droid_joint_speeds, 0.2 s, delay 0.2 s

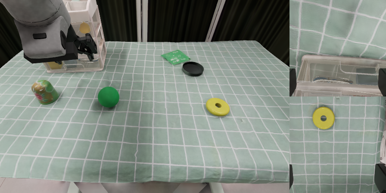R joints 1 -41 -1 -154 1 112 45, 324 -246 314, -2 2 -100, -100 0 2, 85. L joints 11 6 -16 -149 106 169 13, 451 170 99, 48 12 -87, -24 97 1, 85. Camera 71 -57 343, 69 2 -73, 3 -100 1

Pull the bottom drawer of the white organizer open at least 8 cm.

[0.00, 0.00, 0.00, 0.00, 0.00, 0.00, 0.00, 0.00, 0.02, 0.15, -0.07, 0.11, 0.68, -0.10, -0.56, 0.00]
